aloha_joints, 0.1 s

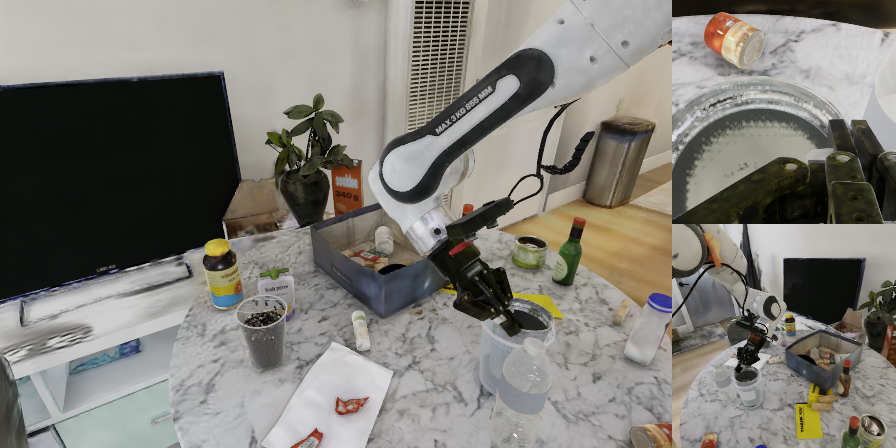R joints -3 41 12 -94 1 83 11, 424 89 161, -82 2 -57, 3 100 -1, 6. Camera 267 612 584, 65 -61 -44, -69 -72 -2
[-0.053, 0.724, 0.212, -1.646, 0.023, 1.441, 0.190, 0.07]

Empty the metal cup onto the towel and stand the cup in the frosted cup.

[-0.047, 0.756, 0.210, -1.606, 0.003, 1.426, 0.175, 0.00]
